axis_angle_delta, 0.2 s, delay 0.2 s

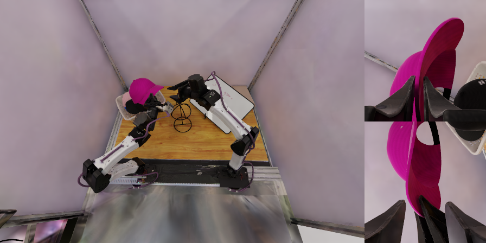R 352 86 388, 59 69 -41, -41 -19 -89, 41. L 330 189 385, 96 -16 21, 11 -50 -86, 6. Camera -175 4 953, 51 3 -86, 2 -100 -2

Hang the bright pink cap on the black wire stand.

right position: -0.3 0.3 1.0; rotation: 0.95 -0.17 0.27 1.7; gripper: 4.0
left position: -0.3 -0.1 -0.2; rotation: 0.32 -0.32 0.89 0.5; gripper: 0.0
